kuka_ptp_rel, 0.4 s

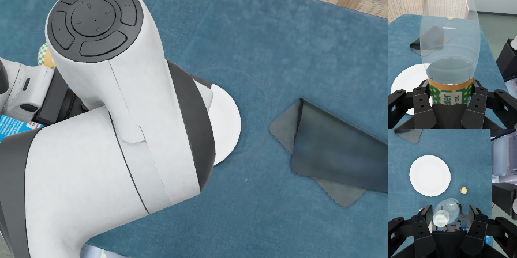R joints 10 -8 31 -117 4 110 89, 382 108 365, 1 0 -100, -100 8 -1, 56. L joints 21 2 -3 -148 -62 109 100, 394 175 178, 4 -87 -50, -99 -8 7, 53. Camera 262 -6 992, 21 7 -97, 32 -95 0

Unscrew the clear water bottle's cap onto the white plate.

R: PTP_REL {A1 2.27, A2 7.05, A3 1.50, A4 5.73, A5 -3.76, A6 0.16, A7 5.73}
R: GRIP(56.0)
L: PTP_REL {A1 4.08, A2 10.26, A3 1.89, A4 7.16, A5 2.34, A6 -9.27, A7 7.56}
L: GRIP(13.9)
